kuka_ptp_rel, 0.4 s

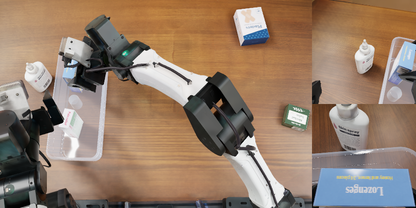R joints 47 138 108 -17 -27 -26, 376 239 91, 11 76 -64, 99 -15 -1, 88. L joints 15 31 27 -25 0 0, 247 318 203, 84 24 -50, 27 -96 0, 95. Camera 6 38 904, 31 -2 -95, -2 -100 1

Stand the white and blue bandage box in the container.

R: PTP_REL {A1 -0.10, A2 -1.77, A3 1.13, A4 -1.25, A5 -0.35, A6 0.01}
R: GRIP(87.7)
L: GRIP(95.6)
